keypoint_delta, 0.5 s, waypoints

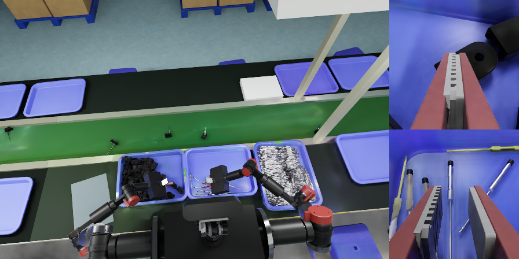R 20 1309 432, -71 70 1, -3 -5 100, 17. L -173 1315 441, 63 71 32, 34 11 -93, 0. Camera 1347, -2 85 52, 100 3 0

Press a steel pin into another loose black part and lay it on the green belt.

R504504500500500496500500504 L502498500498503499498503499
